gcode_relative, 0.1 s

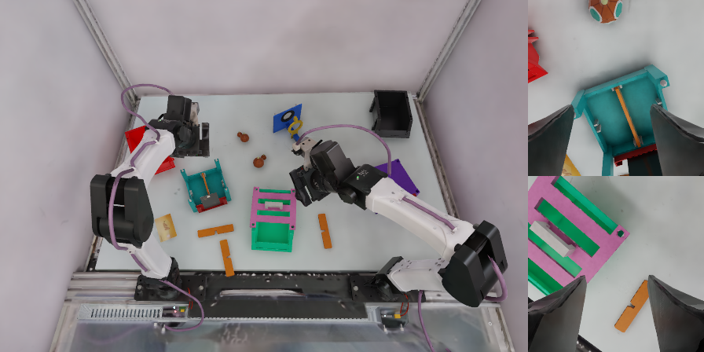R 242 -80 165, 47 45 -76, 61 -79 -9, 57. L 392 261 131, 50 -2 -86, 0 -100 2, 70. Camera -174 13 968, 50 3 -87, 1 -100 -3

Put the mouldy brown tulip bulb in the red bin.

T1 G91 G1 X-2.6 Y11.8 Z-1.0 A-1.9 B0.2 C7.1 S42.0
T2 G91 G1 X23.0 Y0.9 Z-12.6 A0.5 B2.5 C-2.7 S62.3
